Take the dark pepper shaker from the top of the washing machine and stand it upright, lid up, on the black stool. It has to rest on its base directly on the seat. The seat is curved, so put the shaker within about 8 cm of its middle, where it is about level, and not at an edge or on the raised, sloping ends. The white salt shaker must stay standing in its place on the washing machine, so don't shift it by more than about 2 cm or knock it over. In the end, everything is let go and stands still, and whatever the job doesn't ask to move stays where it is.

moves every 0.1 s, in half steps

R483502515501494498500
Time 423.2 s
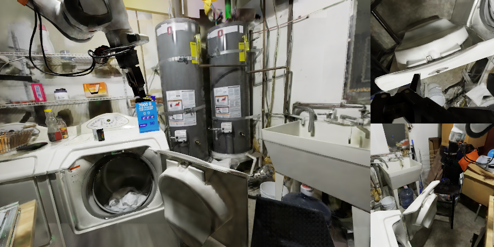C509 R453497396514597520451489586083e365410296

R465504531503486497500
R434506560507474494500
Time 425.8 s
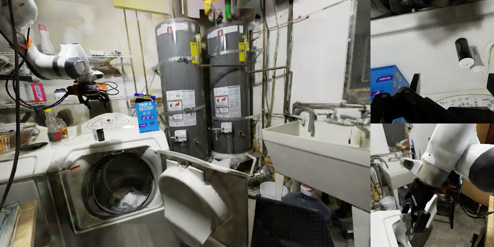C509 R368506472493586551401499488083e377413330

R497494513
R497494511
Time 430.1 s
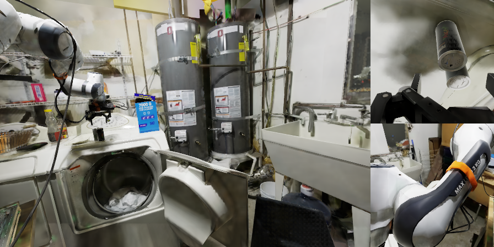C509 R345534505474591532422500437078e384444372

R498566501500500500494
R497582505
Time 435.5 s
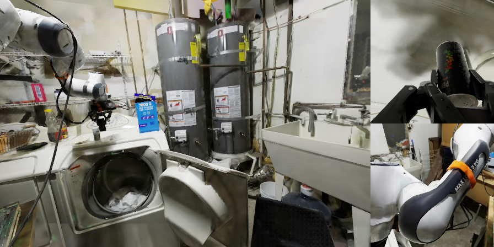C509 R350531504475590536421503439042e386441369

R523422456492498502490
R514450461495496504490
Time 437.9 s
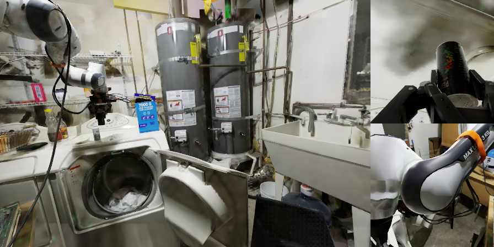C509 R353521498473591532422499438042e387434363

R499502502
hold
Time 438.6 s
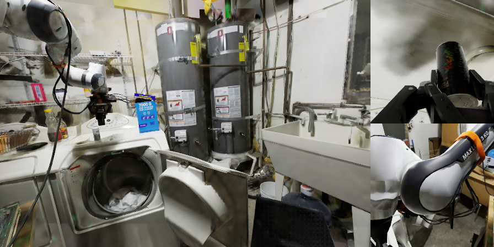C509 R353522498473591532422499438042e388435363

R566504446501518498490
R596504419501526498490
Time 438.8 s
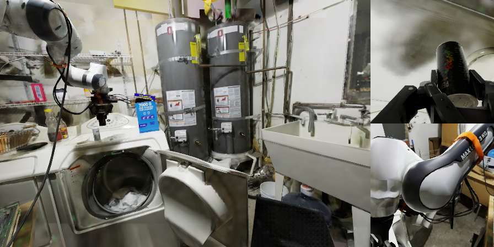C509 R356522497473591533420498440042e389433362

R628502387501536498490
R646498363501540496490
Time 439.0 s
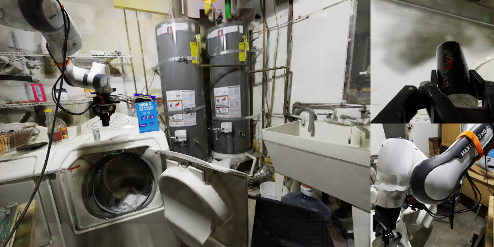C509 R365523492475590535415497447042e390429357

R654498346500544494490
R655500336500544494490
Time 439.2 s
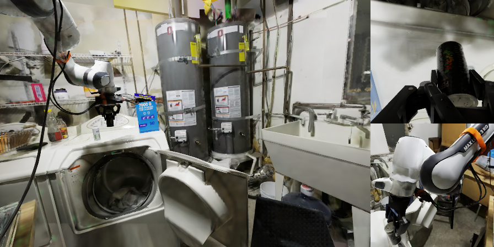C509 R376523484478590537410497456042e391424350

R652502332502544493490
R652502332502544491490
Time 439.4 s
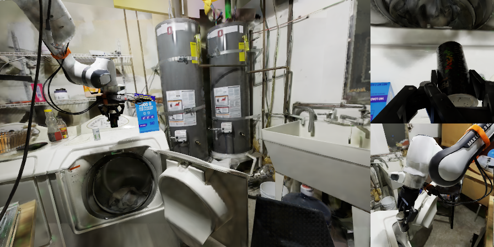C509 R387523474482590539406496466042e390419342

R653504334502544491490
R653504336502544491490
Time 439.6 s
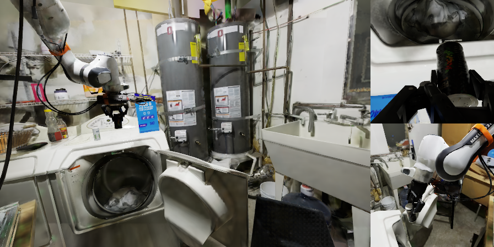C509 R398524465486591540403496476042e388416336

R654502338502542491490
R656502339501542489490
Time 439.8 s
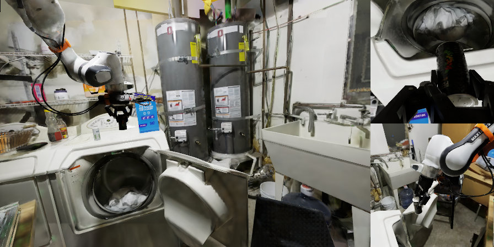C509 R409524455490591541401495487042e386413330

R657502341501542489490
R655502342501544489490
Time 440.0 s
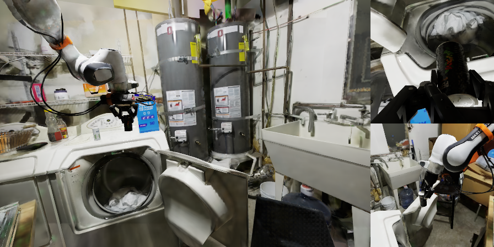C509 R420525446495591541400496497042e384412325

R653502344502544491490
R651502345500544492490
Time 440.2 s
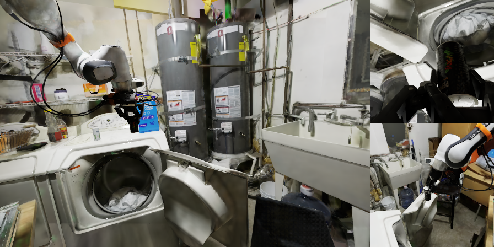C509 R431525436500591542400496508042e382411321

R650502345500542492490
R648502348500542492490
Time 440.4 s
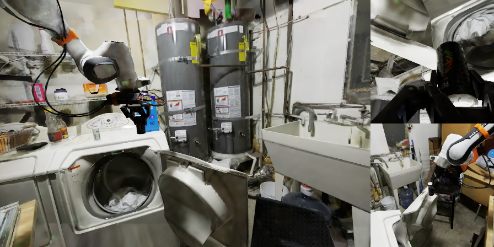C509 R443526427505591541402497518042e381410319

R647502350500542492490
R645502351500542494490
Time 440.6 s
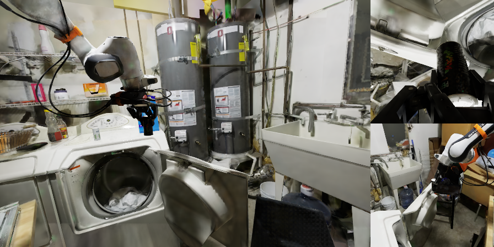C509 R454526417509591540404497529042e382410317

R645504353500542494490
R643504353500542494490
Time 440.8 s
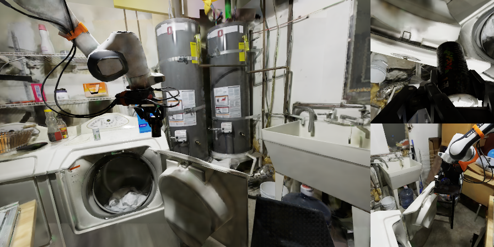C509 R465526408513591539408497539042e383410315

R644504355500542492490
R642506356498542492490
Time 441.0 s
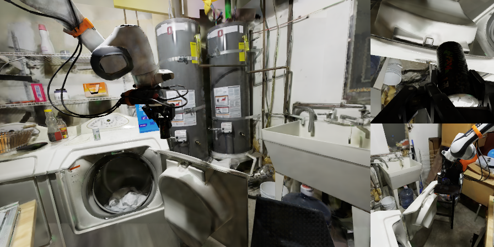C509 R476526398518591538412497548042e384410314

R643510360498542494490
R646512363496542495490
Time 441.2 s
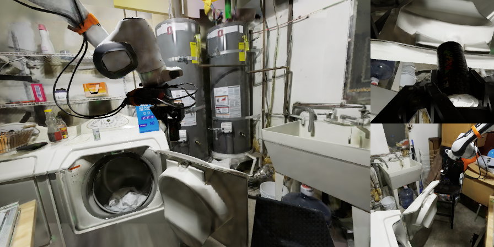C509 R486526388522591536418498556042e386410313

R652514368497544497490
R654514369497544497490
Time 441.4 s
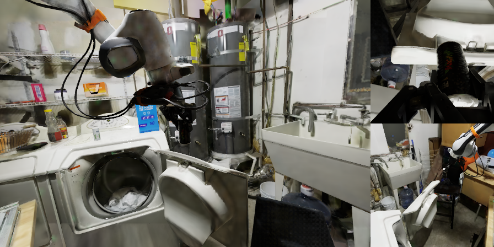C509 R496526378526591533424498565042e390411313

R657520372497544497490
R658526374497544497490
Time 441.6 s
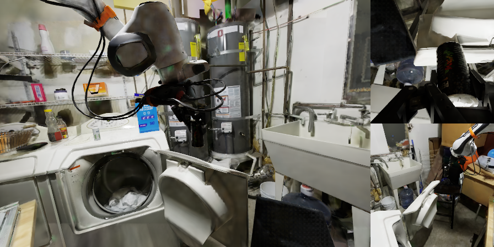C509 R507527369529591530431498572042e395412314

R659540378497544497490
R660554384497544497490
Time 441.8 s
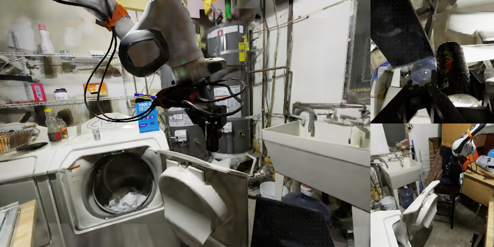C509 R517529360532591527439498579042e402414314

R659576393497544497490
R658594399497544497490
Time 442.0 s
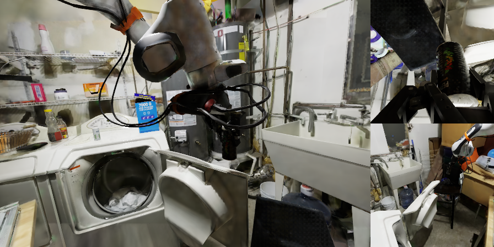C509 R528534353534591523448498585042e410417316

R650618414497544497490
R645634426497544497490
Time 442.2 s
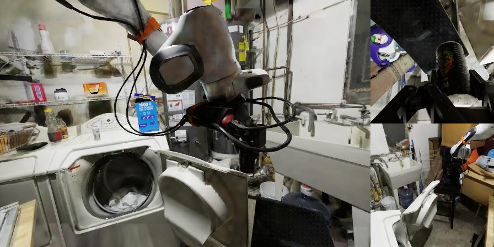C509 R538542347536591519457498590042e419423318

R634652443497542497490
R623664457496540495490
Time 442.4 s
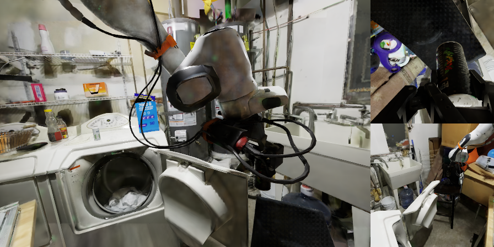C509 R546552343537592515466498594042e428430320

R609674473496528495490
R600680486498518494490
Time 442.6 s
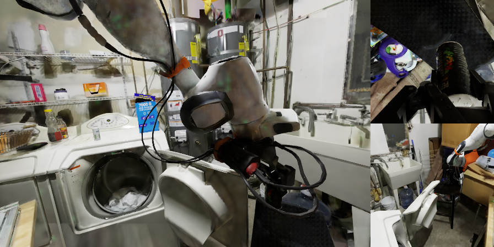C509 R552565342537592512471499596042e437440323

R586672496498512494490
R579662500500508494490
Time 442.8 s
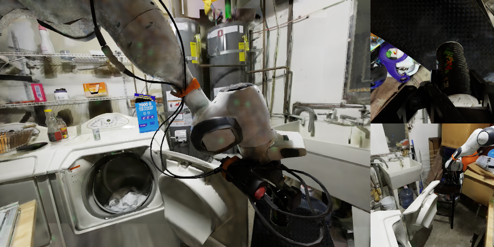C509 R556578342537592511473500596042e444450325

R571642501502506491490
R565626502502506491490
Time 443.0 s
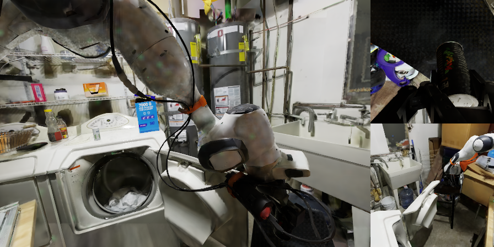C509 R559590343537592510473500596042e449460326

R558604498502506491490
R553586497502506491490
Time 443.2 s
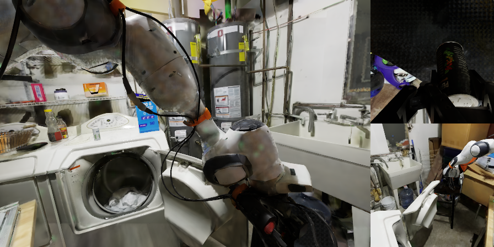C509 R562598344537592510474500596042e451468326

R547566497502504491490
R540550495502504493490
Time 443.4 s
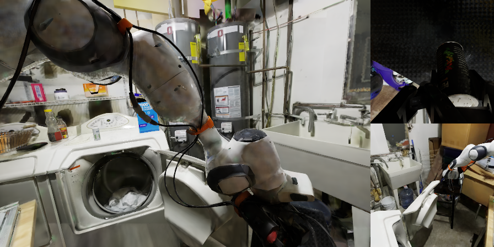C509 R564603344538592510474500597042e453474327

R533534493502504493490
R528522490500504494490
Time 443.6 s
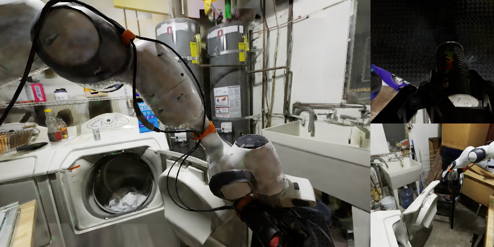C509 R565606345538592511474500597042e454478327

R522512490500504494490
R518504489
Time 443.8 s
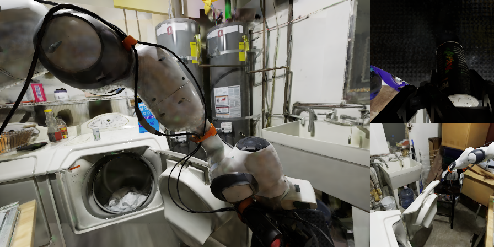C509 R566607345539591511474500597042e454479327

R513500488
R511498487
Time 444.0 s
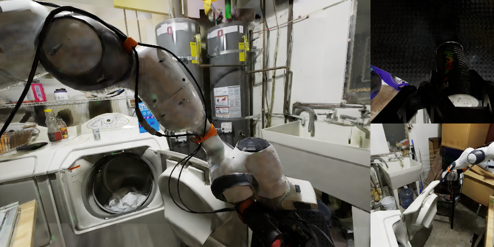C509 R567607345539591511474500597042e454480327

R508498485
R506498486
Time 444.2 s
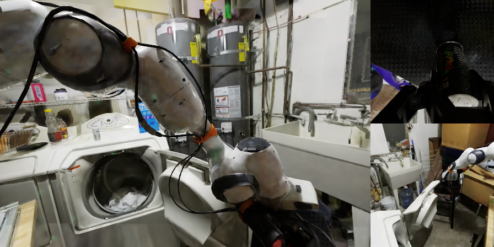C509 R567607344540591510475500597042e454480326

R504500491
R501500496
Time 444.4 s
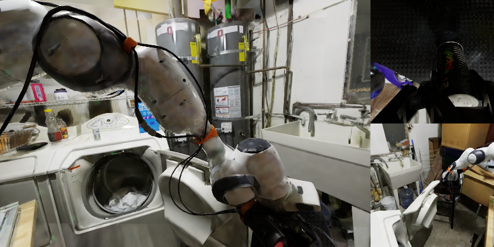C509 R568607343541591510476500597042e454480326

hold
hold
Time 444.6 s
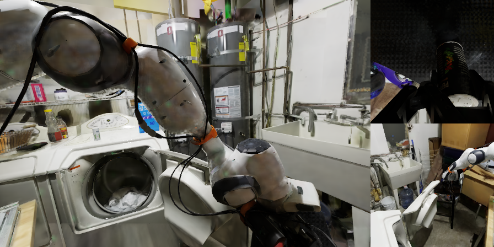C509 R568607343541591510476500597042e454480326

hold
hold
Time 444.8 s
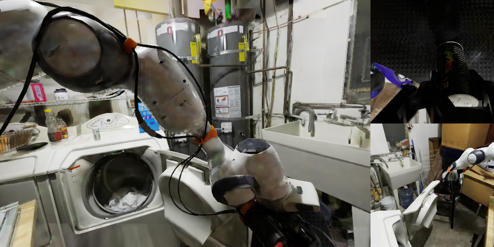C509 R568607344541591510476500597042e454480326

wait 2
R500504500
R502510499
R502510499
R504516501
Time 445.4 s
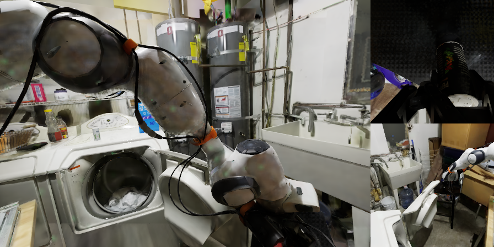C509 R567608344541591510476500597042e454481326

R509518502
R511516501
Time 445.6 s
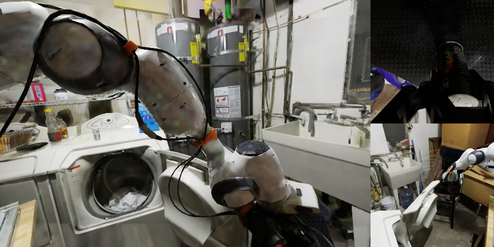C509 R567609344541591510476500597042e454482326

R511518501
R511518501
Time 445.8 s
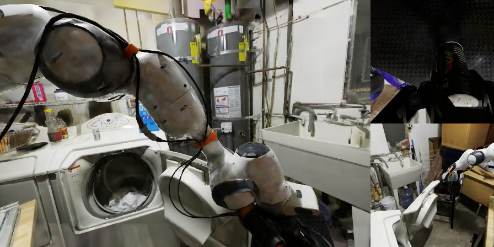C509 R567610344541591510476500597042e455483326

R509520502
R509522502
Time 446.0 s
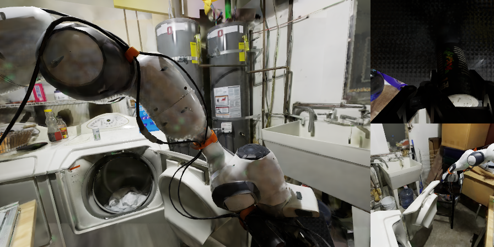C509 R568611344541591510476500597042e455484326

R508524500
R506530500
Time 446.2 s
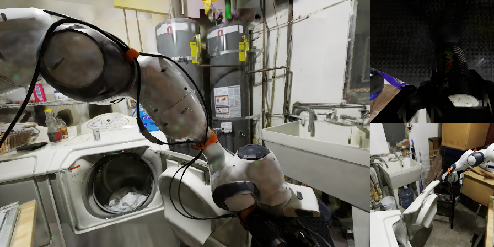C509 R568611344541590510476500597042e455484326

R500500500
R500500500
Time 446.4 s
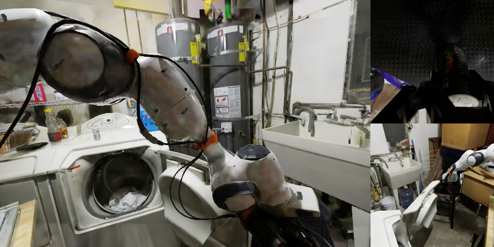C509 R568611344542590510476500597042e455484326

hold
hold
R500500500500500500540
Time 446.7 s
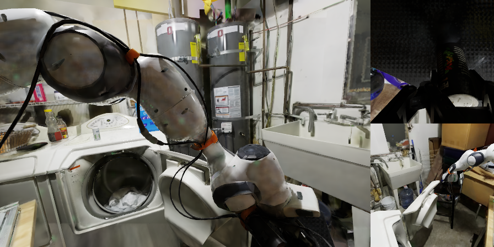C509 R568611344542590510476500597042e455484326

R500500500500500500540
R500500500500500500540
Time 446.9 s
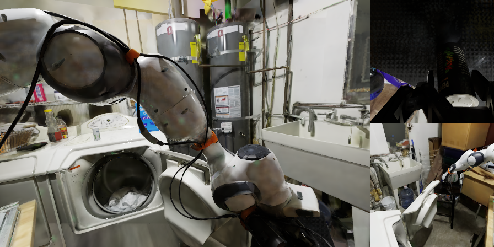C509 R568611344542590510476500597053e455484326

R500500500500500500534
R498500501500500500526
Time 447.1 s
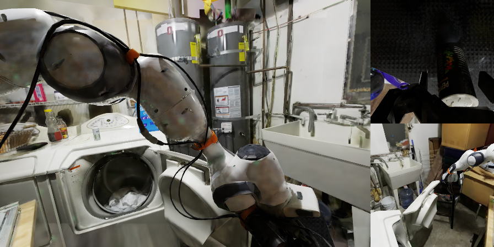C509 R568611344542590510476500597070e455484326

R498500501500500500518
R498500501500500500509
